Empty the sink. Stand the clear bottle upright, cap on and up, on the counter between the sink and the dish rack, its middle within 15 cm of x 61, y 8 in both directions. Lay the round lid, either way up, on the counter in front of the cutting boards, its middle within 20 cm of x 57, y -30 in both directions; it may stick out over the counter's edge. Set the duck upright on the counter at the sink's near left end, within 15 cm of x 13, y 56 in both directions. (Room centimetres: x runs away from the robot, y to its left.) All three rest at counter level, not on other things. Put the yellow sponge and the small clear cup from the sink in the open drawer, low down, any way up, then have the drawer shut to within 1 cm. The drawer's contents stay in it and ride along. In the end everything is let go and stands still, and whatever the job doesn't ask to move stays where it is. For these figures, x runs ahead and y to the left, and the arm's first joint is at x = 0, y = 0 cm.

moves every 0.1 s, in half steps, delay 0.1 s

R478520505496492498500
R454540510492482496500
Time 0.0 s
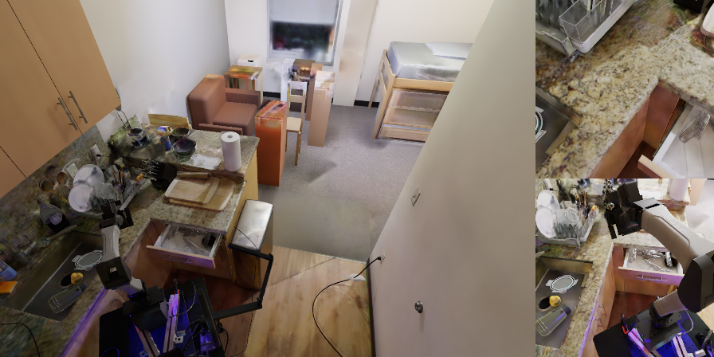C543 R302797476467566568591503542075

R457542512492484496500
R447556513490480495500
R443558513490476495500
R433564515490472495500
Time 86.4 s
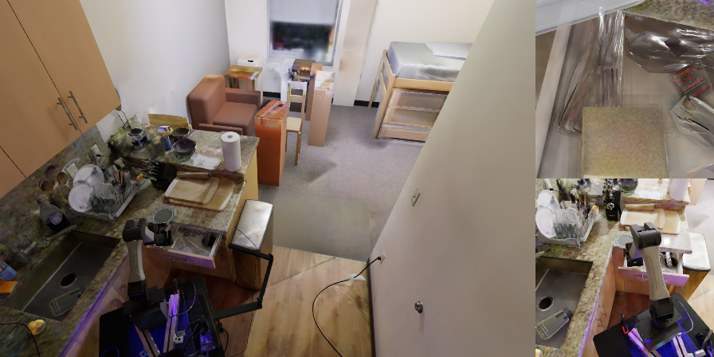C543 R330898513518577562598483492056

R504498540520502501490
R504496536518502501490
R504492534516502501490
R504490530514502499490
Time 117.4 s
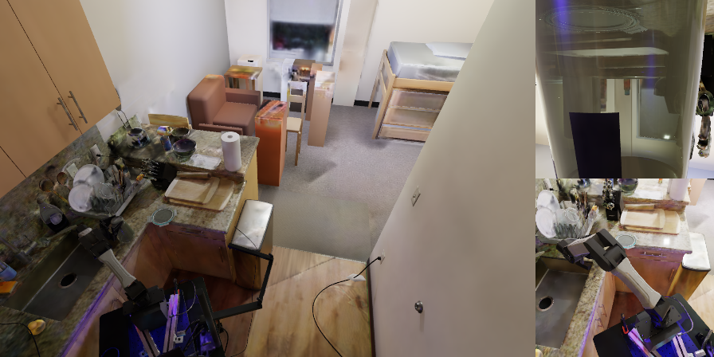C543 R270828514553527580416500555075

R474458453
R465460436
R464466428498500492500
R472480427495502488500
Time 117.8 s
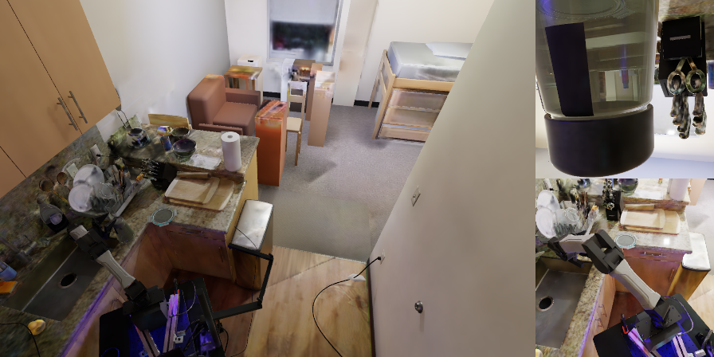C543 R263817509551527582416493554075

R491500442491504484500
R504510458491504482500
R515516477491504482500
R518518491493506486500
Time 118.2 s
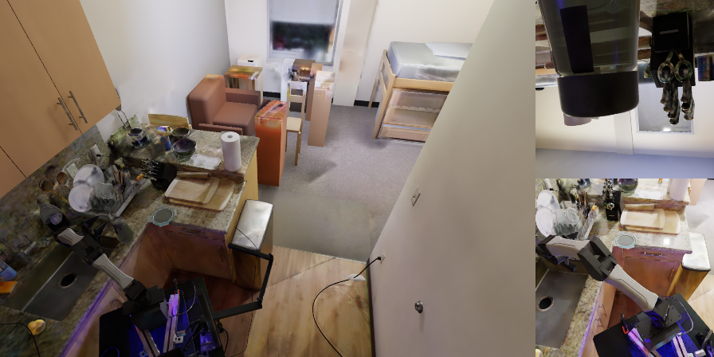C543 R258812499550527582416494553075

R512518497495504490500
R508520502496502492500
R508520500496502492500
R508520502496502492500
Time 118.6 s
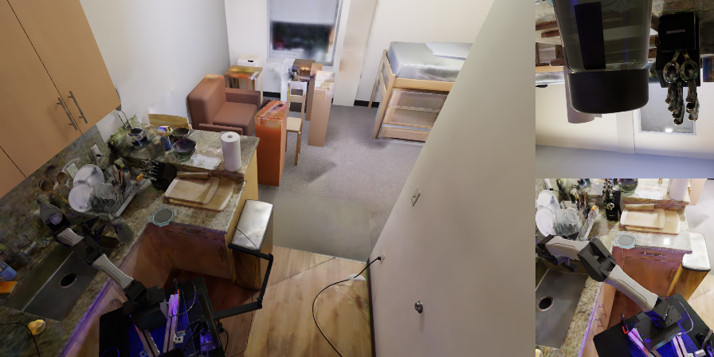C543 R259812499551527582416495554075

R506518502498502494500
R504516502
R504512502
R502504502
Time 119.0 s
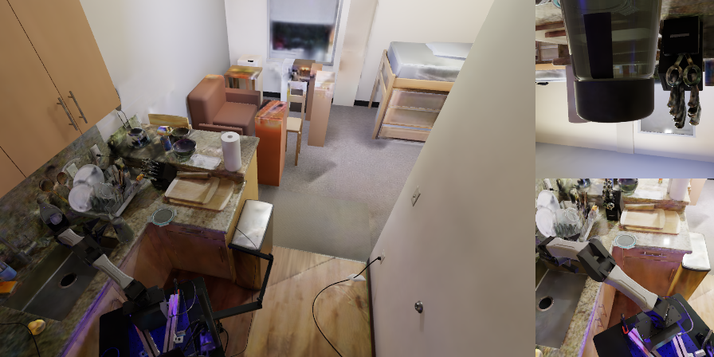C543 R259814499553526581416498555075

hold
hold
hold
hold
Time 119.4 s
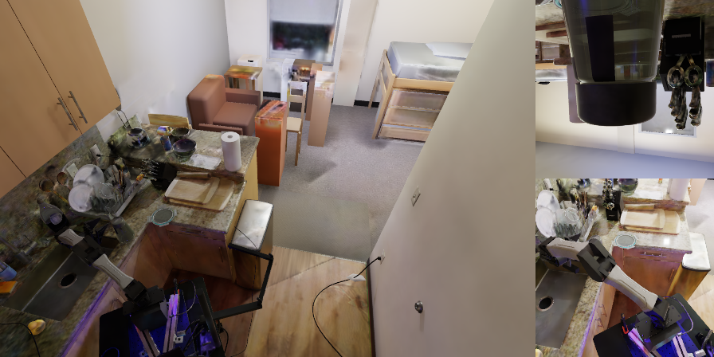C543 R260815499553526581417498555075

hold
hold
hold
hold
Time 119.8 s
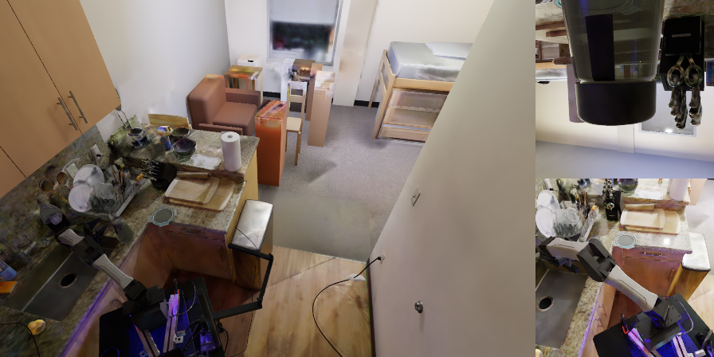C543 R260815499553526581417498555075

hold
hold
hold
hold
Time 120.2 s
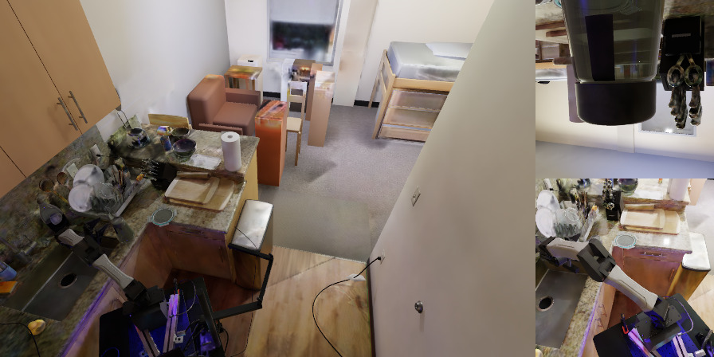C543 R260815499553526581417498555075

hold
hold
hold
hold
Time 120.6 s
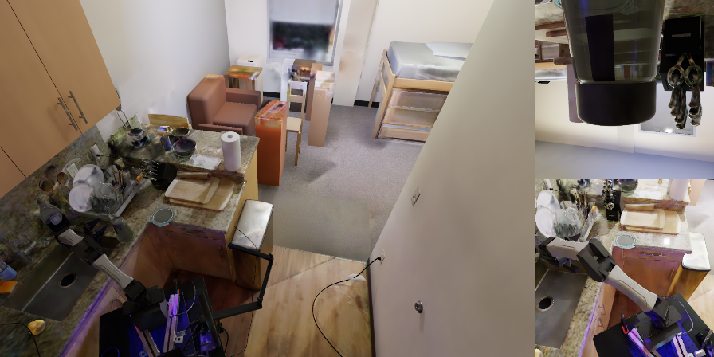C543 R260815499553526581417498555075

done
